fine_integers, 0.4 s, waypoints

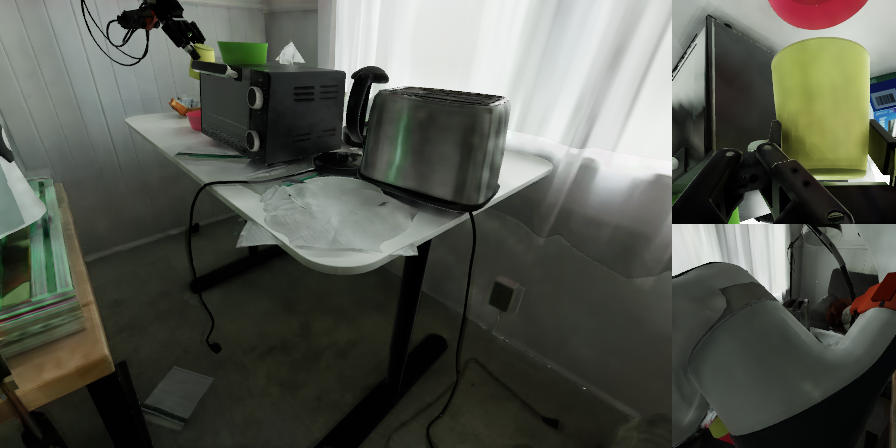R 493 418 214, 41 -40 -82, 74 67 5, 61. Camera 114 -646 258, 57 66 -48, 77 -64 3
49277,41768,21367,10586,23227,-2733,6148

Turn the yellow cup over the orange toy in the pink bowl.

48860,45355,13802,8287,21798,-3779,2173
